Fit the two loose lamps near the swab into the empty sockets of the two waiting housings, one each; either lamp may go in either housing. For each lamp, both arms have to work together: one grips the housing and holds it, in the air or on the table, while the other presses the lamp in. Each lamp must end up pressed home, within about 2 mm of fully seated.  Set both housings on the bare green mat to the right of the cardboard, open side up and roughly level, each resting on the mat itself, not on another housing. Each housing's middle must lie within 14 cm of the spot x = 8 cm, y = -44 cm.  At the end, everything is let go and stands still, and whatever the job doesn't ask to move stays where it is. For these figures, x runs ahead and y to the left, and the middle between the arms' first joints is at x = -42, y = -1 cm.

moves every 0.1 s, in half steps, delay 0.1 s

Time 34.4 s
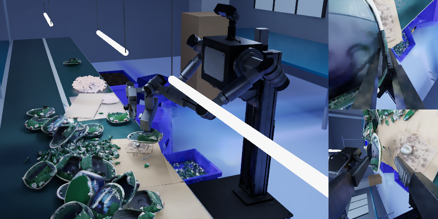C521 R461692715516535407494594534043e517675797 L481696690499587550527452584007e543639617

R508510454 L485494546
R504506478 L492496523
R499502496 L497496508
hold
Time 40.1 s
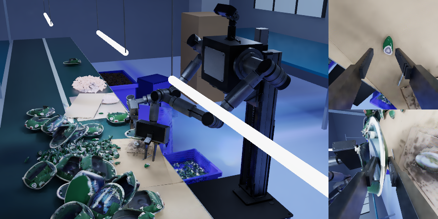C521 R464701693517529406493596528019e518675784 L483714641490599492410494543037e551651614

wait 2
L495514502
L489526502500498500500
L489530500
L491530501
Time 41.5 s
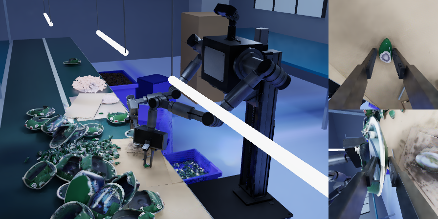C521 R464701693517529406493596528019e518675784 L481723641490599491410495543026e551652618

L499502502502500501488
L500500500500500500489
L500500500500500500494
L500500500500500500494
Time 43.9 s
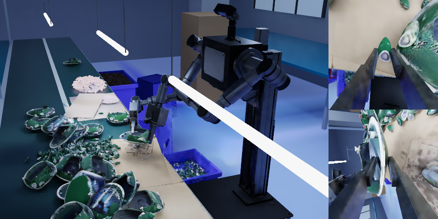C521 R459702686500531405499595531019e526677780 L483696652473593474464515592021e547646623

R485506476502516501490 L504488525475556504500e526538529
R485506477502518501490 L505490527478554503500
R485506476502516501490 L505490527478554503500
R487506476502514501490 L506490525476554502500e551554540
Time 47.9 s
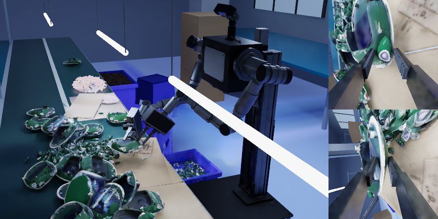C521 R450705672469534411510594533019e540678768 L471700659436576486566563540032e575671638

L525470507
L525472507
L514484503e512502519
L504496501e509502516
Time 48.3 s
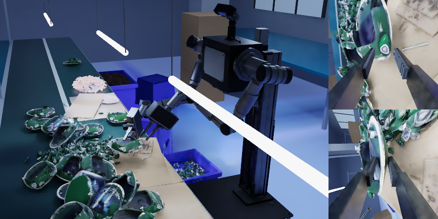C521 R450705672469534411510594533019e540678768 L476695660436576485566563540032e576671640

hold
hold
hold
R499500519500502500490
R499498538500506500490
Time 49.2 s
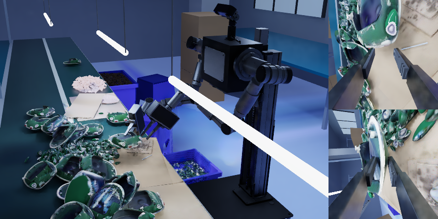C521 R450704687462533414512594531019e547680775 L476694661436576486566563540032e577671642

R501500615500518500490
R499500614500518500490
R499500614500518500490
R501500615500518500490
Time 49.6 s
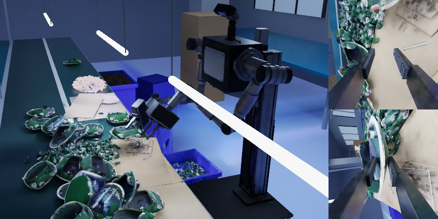C521 R450704711450533420516594529019e558682784 L476694661436576486566563540032e577671642

R501500615500518500490
R501498613500518500490
R500500613500516500490
R501504609500516500490
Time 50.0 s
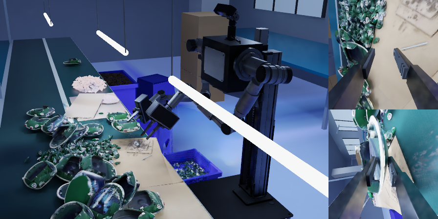C521 R449704736440533427520594526019e566682793 L476694661436576486566563540032e577671642

R498522593500514500490
R497542573500510500490
R494552545
R494556523
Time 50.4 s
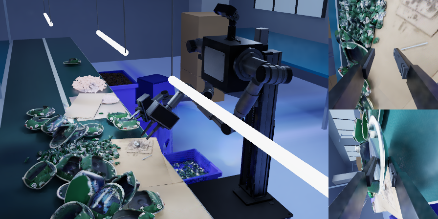C521 R449710753434533432522594525019e570681798 L476694661436576486566563540032e577671642

R495544509
R497532501
R498514499
hold
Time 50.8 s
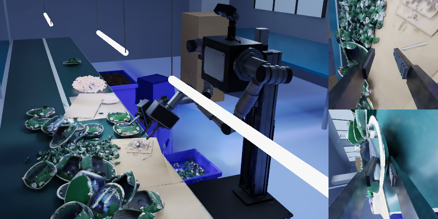C521 R449718755434533432522594525019e569681798 L476694661436576486566563540032e577671642

hold
hold
R500500500500500500514
R500500500500500500508
hold
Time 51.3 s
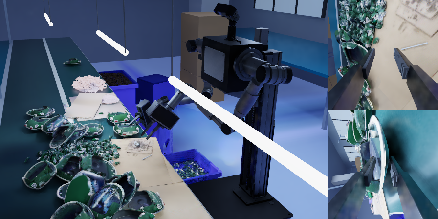C521 R449719755434533432522594524025e569681798 L476694661436576486566563540032e577671642

hold
hold
hold
hold
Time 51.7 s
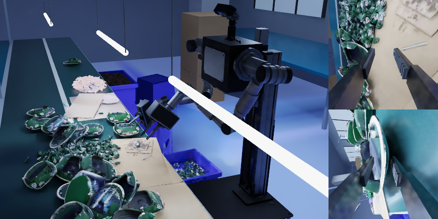C521 R449719755434533432522594524028e569681797 L476694661436576486566563540032e577671642

hold
hold
R514494514
R526488527
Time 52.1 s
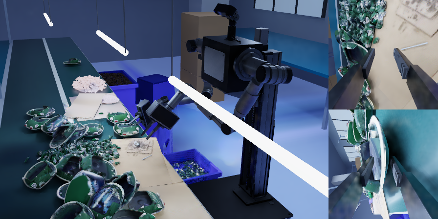C521 R449718756434533433522594524028e569681798 L476694661436576486566563540032e577671642

R538484537
R540480542
R537484539
R531488531
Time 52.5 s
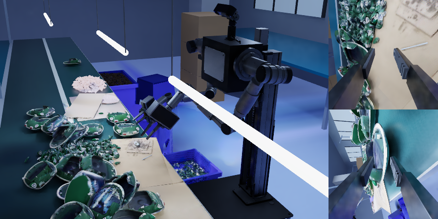C521 R456714763434532433522595524028e575679801 L476694661436576486566563540032e577671642

R516494514
R505500504
hold
hold
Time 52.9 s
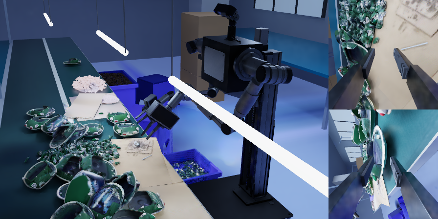C521 R459713766434533433522594524028e578678803 L476694661436576486566563540032e577671642

hold
hold
hold
hold
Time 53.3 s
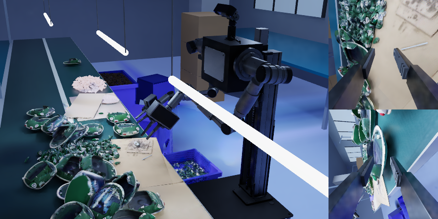C521 R459713766434533433522594524028e578678803 L476694661436576486566563540032e577671642

hold
hold
hold
hold
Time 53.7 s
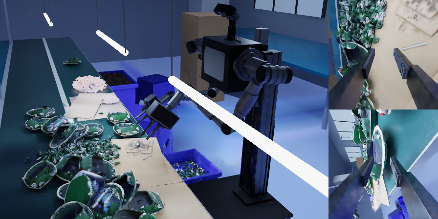C521 R459713766434533433522594524028e578678803 L476694661436576486566563540032e577671642

hold
hold
hold
hold
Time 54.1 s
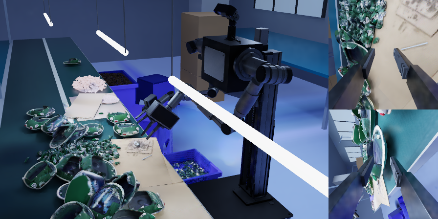C521 R459713766434533433522594524028e578678803 L476694661436576486566563540032e577671642

done
